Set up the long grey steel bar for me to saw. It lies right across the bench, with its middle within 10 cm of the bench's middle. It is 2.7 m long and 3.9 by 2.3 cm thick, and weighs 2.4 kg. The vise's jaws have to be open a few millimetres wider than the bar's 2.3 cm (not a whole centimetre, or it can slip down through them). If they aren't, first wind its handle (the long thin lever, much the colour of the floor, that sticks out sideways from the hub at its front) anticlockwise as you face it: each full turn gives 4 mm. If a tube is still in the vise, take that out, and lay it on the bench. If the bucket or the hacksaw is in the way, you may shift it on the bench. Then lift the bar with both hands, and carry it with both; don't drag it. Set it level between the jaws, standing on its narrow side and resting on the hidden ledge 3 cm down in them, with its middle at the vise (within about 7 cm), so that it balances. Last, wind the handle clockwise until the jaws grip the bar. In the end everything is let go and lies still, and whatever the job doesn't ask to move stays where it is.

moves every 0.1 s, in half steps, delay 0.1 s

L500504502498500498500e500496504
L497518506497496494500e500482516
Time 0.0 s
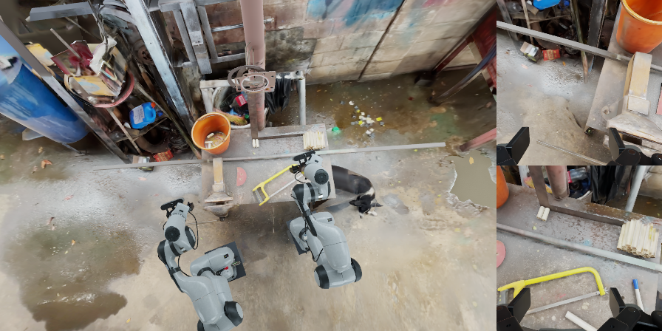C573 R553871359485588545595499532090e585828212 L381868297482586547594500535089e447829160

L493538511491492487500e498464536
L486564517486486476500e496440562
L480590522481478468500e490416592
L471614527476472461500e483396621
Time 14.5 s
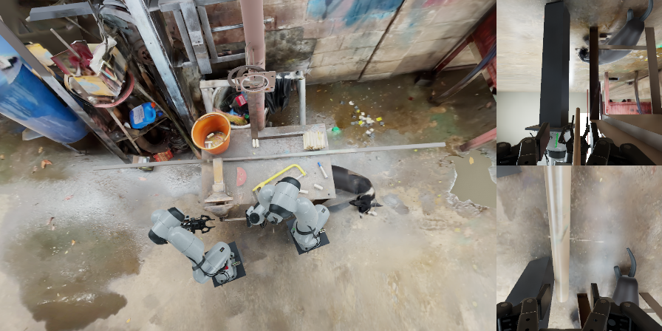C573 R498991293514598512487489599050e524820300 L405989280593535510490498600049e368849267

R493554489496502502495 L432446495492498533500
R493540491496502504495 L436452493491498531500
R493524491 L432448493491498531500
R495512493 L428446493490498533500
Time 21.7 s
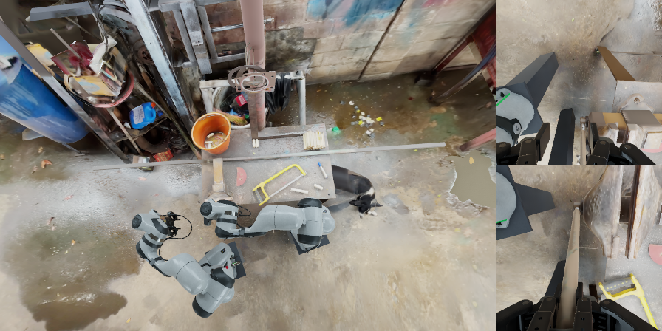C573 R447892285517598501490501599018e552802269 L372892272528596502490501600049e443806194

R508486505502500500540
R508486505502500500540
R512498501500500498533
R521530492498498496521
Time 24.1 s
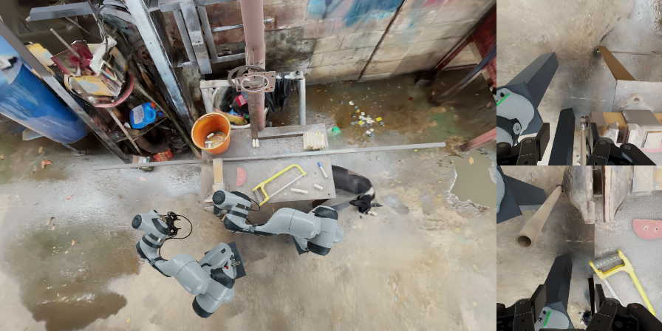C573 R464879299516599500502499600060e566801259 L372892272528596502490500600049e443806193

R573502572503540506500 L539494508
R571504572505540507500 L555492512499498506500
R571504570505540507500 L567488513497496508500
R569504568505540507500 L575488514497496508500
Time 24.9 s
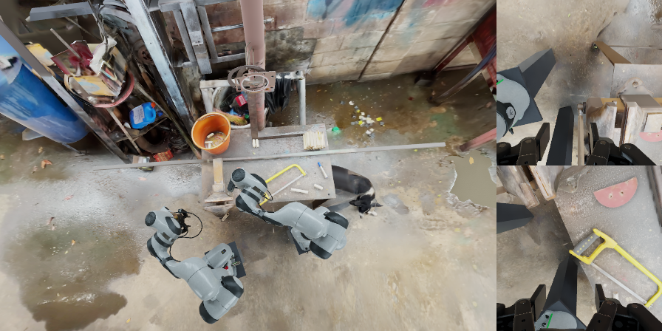C573 R483880323510599497536499593060e572802254 L391889276524597503492499600049e452813184

R569502572506538505500 L593486514497494510500
R569502570506538505500 L591488514497496510500
R569502572506538503500 L591488514497496510500
R571502574508538503500 L589488513497496512500
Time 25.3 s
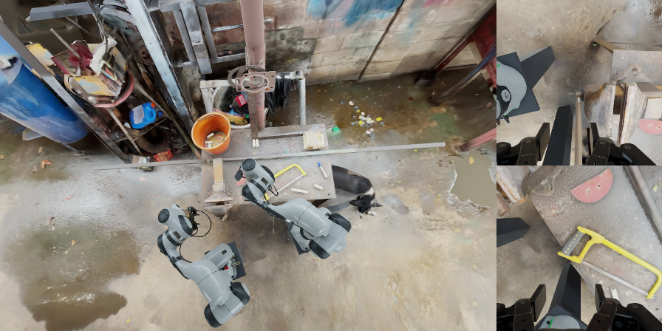C573 R490880332507600496549500587060e573802254 L403887279521598503492499600049e457818179

R571502574508538501500e494504481 L589488513497494512500
R572502576508538501500e492504485 L589490513497494512500
R574502576508538501500 L589492513497494512500
R572504576508538501500 L589494513497496510500
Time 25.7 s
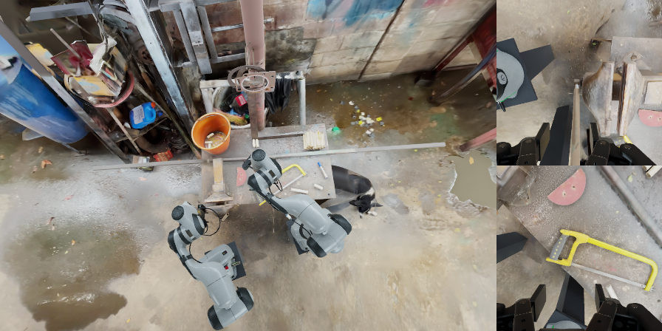C573 R499881344503600496563501577060e572802254 L417884281517599502491499600049e460823174

R571504576506538501500 L589502513497496508500
R571506576506538499500 L589506513497496506500
R565506573506536499500 L585510511498494504500
R547508553504526496500 L558510506498494504500
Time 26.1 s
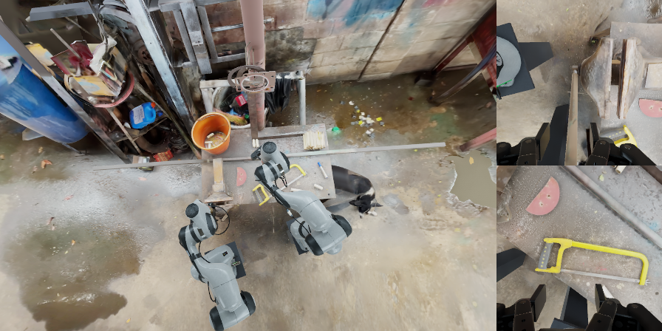C573 R509881356499600499577502564060e571802254 L432884284514599502491499600049e462827170

R537510548502522496500 L548512503498496502500
R533510546501520494500 L542514504
R533510546501520494500 L542518504
R531508546501518494500 L540518504498494502500
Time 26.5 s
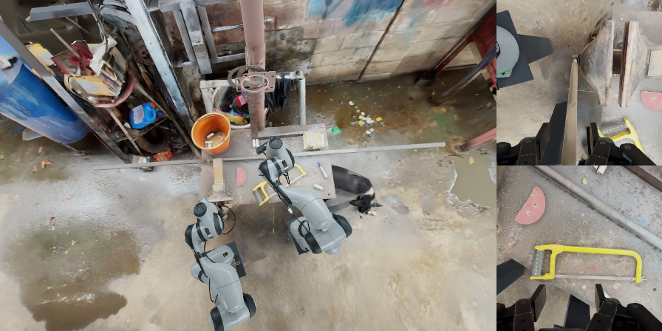C573 R514881361498600500582502557060e570801255 L439886284514599502492499600049e462828169

R526506541501516494500 L530514505498494504500
R517502530501512494500 L524512504500494504500
R512500523501508494500 L521510506
R508498519501506494500 L519510506
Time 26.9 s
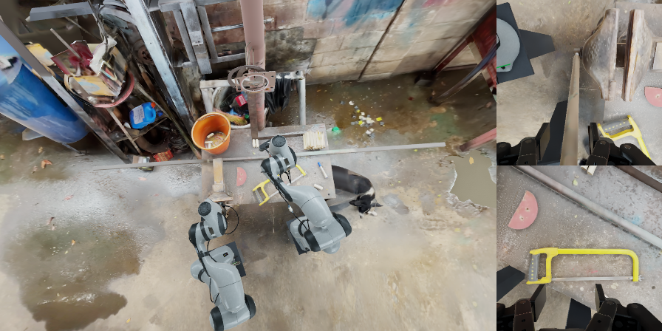C573 R516882364497600500585502553060e570801256 L443887284514599501491500600049e462829168

R506498519501506494500 L519512508
R506498519501506494500 L519512508
R506498517501506494500 L517512508
R507498515501504494500 L511510507
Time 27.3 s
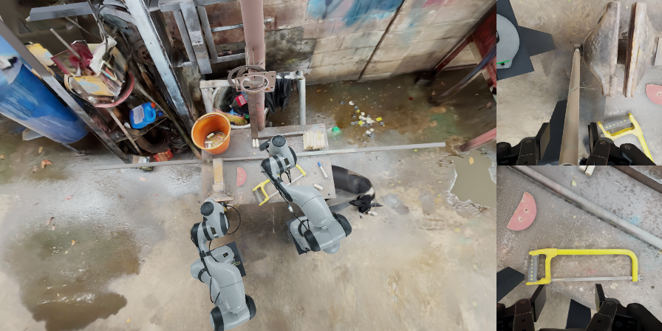C573 R517882365498600500585501552060e570801257 L446888284514599501491501600049e462829168

R503500510 L507508509
R501502506 L503506508
L503506508
L503506508
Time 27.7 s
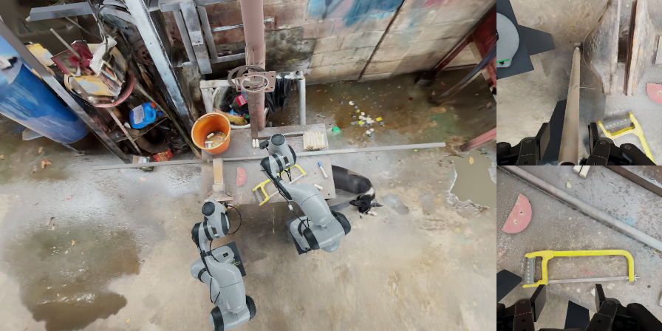C573 R517882367500600501586500551060e569801259 L447888284514599501491501600049e462830167

R501498494 L503506506
R503496494 L501504506
R503496494 L500502504
R503498494
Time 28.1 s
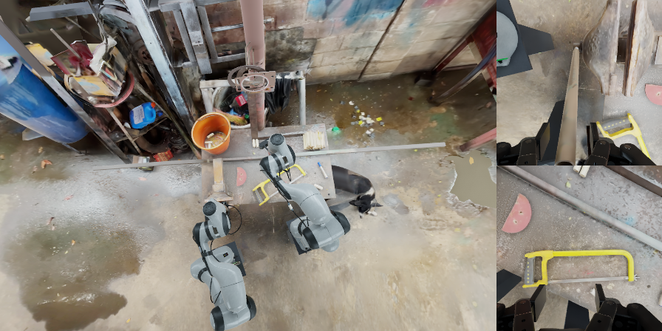C573 R517882367500600500586500551060e569801259 L448889285513599501490500599049e462830167

R503498494
R502498496
R502498496
R502498496
R502498496
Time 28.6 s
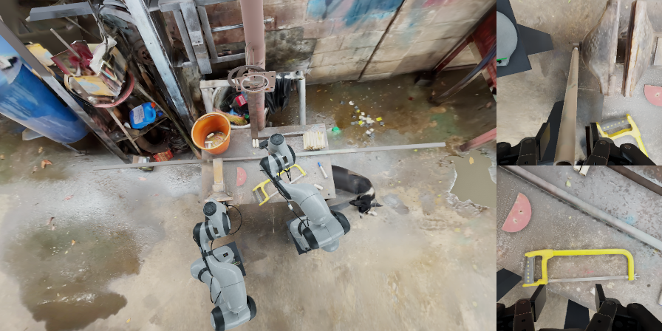C573 R517882367500600500586500551060e569801259 L447889285513599502489500599049e463830167

R502498496
R502498496
R502498496
R502498496
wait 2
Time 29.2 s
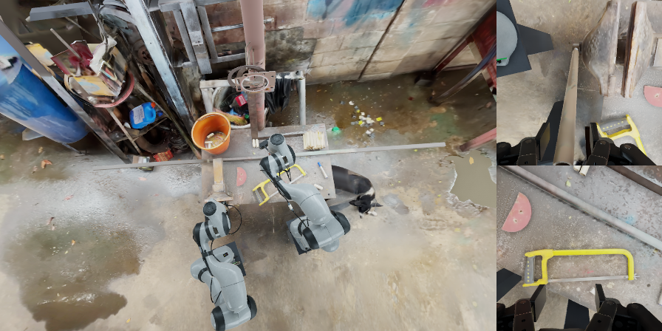C573 R517882367500600500586500551060e569801259 L447889286513599502489500599049e463830168

hold
hold
R500504498
R500504498
R500504498
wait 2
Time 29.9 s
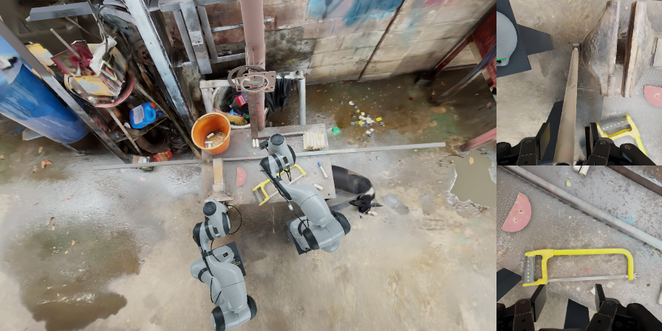C573 R517882366501600500586499551060e569801258 L447889286513599502489500599049e463830168

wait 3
L494496497
L488494497500500498500
L490494497500500498460
L490494497500500496460
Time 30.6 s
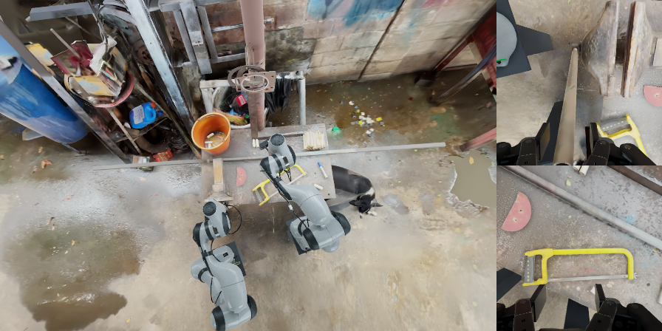C573 R517882366501600500586499551060e569801258 L447889286513599502489499599049e463830168

L494494495500500496460
L496494496498500496468
L494496501502500498481
L494496501502500498481
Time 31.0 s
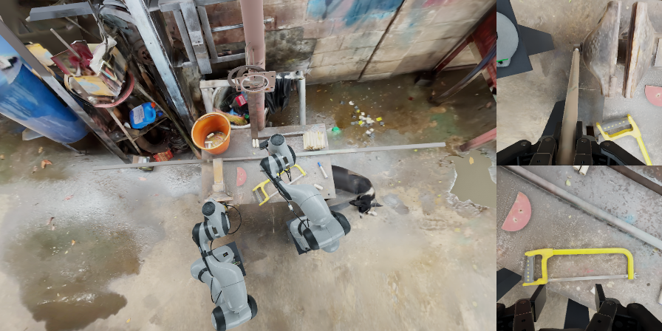C573 R517882366501600500586499551060e569801258 L446889285513599501489500599018e464830168

L494496501502500498481
L496496502
L496496502
L498496502
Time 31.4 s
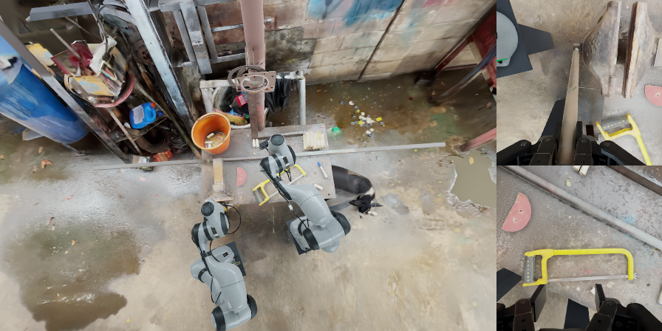C573 R517882366500600500586499551060e569801258 L446889285514599502489500599018e463830168

L498496502
L488494501500500500490
L478492500500498498490
L456486497501498494490
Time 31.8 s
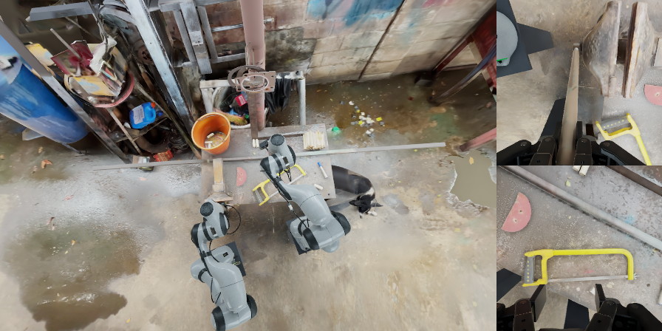C573 R517882366500600500586499551060e569801258 L446889285515599502489500599018e463830168

L436484495501496492490
L416482493501496488490
L404484492499496486490
L404486492497496486490
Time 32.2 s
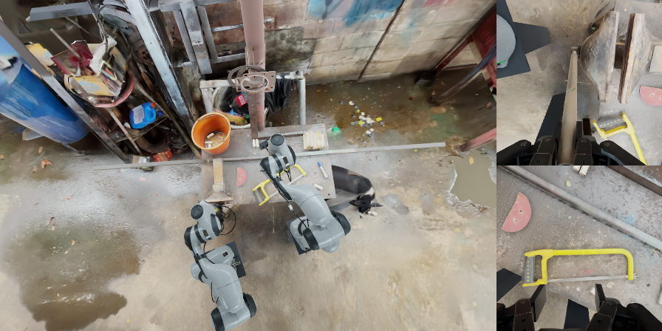C573 R517882366500600500586499551060e569801258 L436887284523597506486497599018e462828169

L398492491496498481490
L395496489496500477490
L395498489494500477490
L391504489495500473490
